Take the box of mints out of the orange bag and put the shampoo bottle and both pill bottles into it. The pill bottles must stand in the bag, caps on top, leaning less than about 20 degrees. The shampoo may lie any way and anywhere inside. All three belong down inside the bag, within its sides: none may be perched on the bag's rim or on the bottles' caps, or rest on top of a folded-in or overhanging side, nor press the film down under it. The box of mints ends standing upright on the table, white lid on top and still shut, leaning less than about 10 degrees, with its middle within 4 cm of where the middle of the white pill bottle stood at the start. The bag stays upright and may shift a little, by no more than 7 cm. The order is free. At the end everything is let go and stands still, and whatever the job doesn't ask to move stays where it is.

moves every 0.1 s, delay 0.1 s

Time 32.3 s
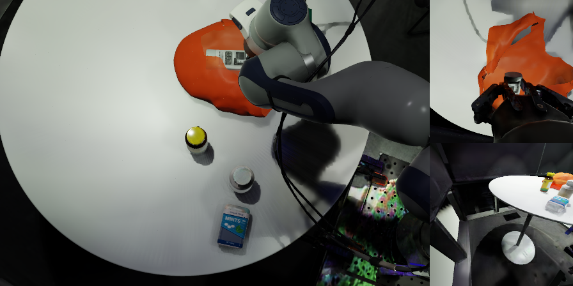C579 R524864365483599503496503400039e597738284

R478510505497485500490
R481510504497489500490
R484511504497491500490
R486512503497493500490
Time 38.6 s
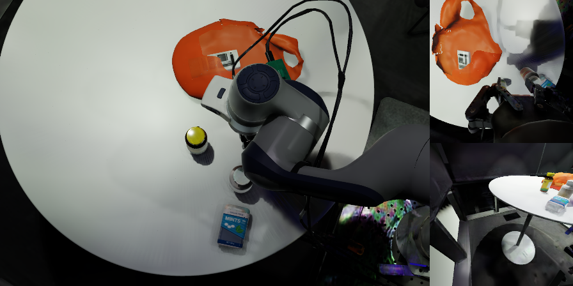C579 R519841316495600498533499406071e617727262

R509500466502497498500
R509500472502497498500
R508499477502498498500
R508500479501498498500
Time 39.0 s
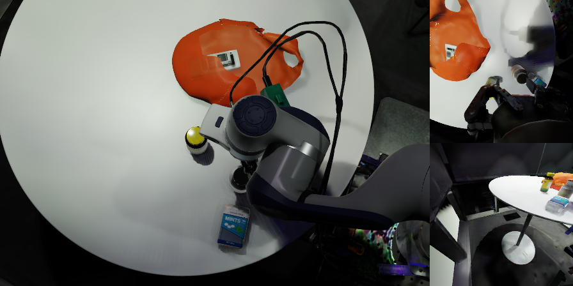C579 R519841305497600499536500407074e620726258

R507500480501498498500
R507500483501498498500
R507500486
R507499488
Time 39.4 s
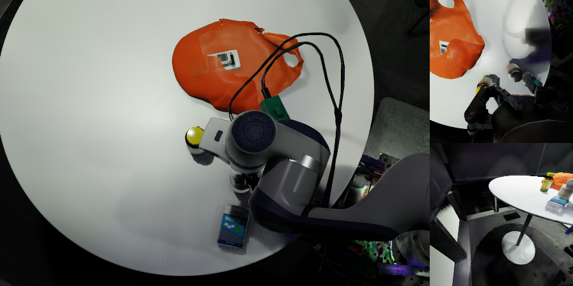C579 R519841298498600500538501407074e621726257

R507499489501498498500
R507499489
R507499489
R507499492
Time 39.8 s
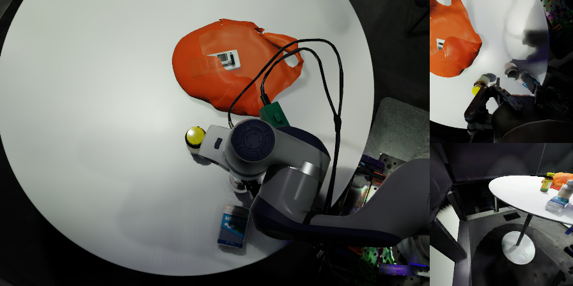C579 R519841296498600500539501408074e622726256

R507499495
R506499497
R506499498
R505499498
